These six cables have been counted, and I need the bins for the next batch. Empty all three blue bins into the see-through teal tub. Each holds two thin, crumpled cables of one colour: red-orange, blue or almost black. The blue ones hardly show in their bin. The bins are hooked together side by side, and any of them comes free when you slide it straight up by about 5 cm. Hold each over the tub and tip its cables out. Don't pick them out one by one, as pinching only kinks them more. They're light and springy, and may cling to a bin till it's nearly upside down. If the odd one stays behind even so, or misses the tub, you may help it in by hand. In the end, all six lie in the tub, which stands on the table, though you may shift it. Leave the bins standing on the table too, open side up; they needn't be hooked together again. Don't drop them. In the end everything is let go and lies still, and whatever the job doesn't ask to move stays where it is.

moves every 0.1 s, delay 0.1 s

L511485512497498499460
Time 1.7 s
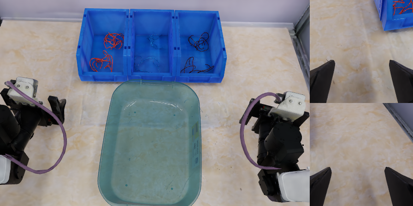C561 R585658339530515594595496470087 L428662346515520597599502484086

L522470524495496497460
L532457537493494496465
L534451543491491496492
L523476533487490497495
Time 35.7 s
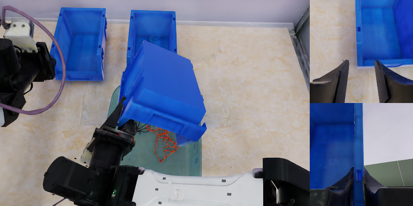C561 R489616318515508599411458517011 L427646368506535594600495496040

R502492499503503501490
R503495499503502500490
R503496499502503500490
R503497499502503499490
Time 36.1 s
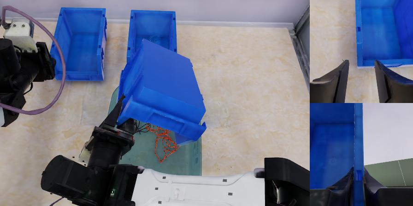C561 R488615318514508599412456517011 L427646368506535594600495496040

R505499498502503498490
R505499498502503498490
R504498499502503499490
R505498499502503499490
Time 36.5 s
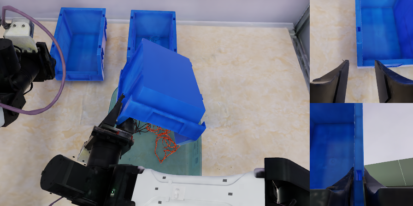C561 R488615318515508599411457517011 L427646368506535594600495496040

R510497499503504507490
R515496499505504515490
R527490500506506523490
R538484502507508527490
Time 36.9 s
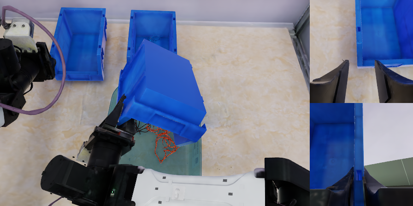C561 R489615318514508599415449517011 L427646368506535594600495496040

R548482504507509529490
R551484505507510530490
R552491507507510528490
R550498506506510526490
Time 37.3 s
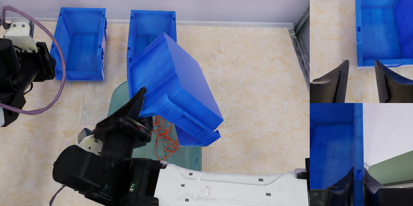C561 R501606319518507598437424517011 L427646368506535594600495496040

R547503507505509525490
R544505508505508526490
R543507510504508526490
R542510511503507526490
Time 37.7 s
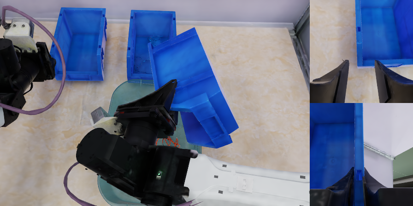C561 R515603321525507597461409517011 L427646368506535594600495496040

R535512512501505523490 L515499499
R528516512500502521490 L530497498
R521520512498500519490 L542496497
R510522511497497514490 L534496497
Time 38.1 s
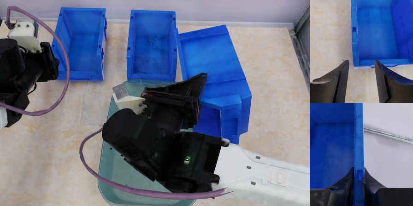C561 R527601323533507594483402513011 L434645368508534594600496493040

R506523514496496514490 L529497497
R505525516495494515490 L527499497499496500500
R507526519495494518490 L535500497498496500500
R502525517494492516490 L531502497498497500500
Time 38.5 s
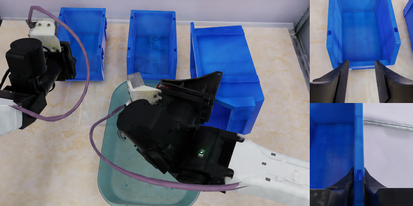C561 R534601325538507592495401510011 L446643367509533594600496492040

R498526520494490519490 L529505497497496500500
R494530522493488520490 L527507497497495501500
R494533525492487522490 L534507497497495501500
R490533523492486519490 L529507496497496501500
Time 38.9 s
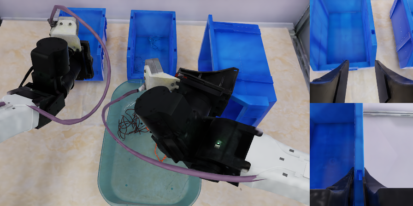C561 R540600327542509590508401506011 L458642368509533594600496492040

R490532524492486520490 L528508496497496501500
R489533525492485521490 L526508498497495501500
R490534528493485523490 L534508499498495501500
R487532525493485520490 L528508497498496501500
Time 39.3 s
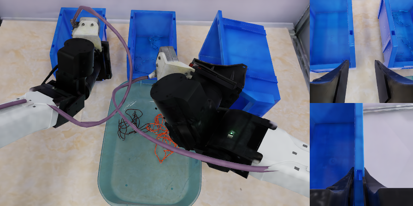C561 R545602331542513590521402505011 L469643368509533594600495492040

R486532526493485521490 L529510496498496501500
R484531528494485524490 L527510498498495501500
R485531531495484527490 L534510500498495501500
R483528528495484524490 L527509498498496502500
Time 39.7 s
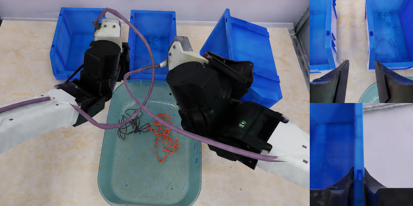C561 R550605335543519589533406504011 L481644368509532594600495492040

R486528533497485527490 L513509496497496502500
R486529538499485532490 L496507496497496502500
R489531546500485537490 L491506498498496502500
R490532550502485540490 L491505499498496502500
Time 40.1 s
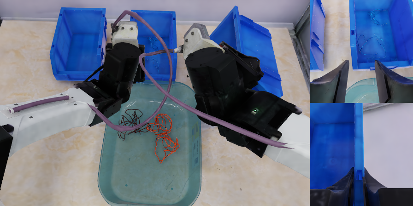C561 R557608341543525587548412501011 L487645367510533594600495491040

R487533554503484541490 L492505499498496502500
R481533556505482543490 L493505499498497502500
R472529547504480535490 L495504499
R469530549504480535490 L497502500
